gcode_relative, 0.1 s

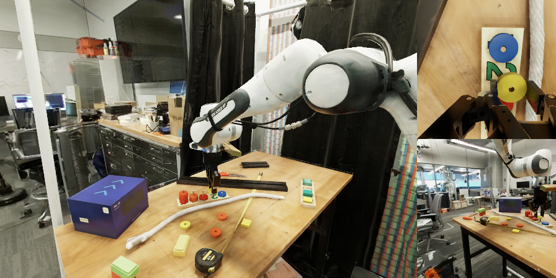R 684 -63 56, 1 -2 -100, -88 48 -1, 35. Camera 125 469 470, 71 -66 -25, -68 -73 -3

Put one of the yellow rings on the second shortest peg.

G91 G1 X0.4 Y0.5 Z-1.4 A0.0 B0.0 C0.0 S20.6
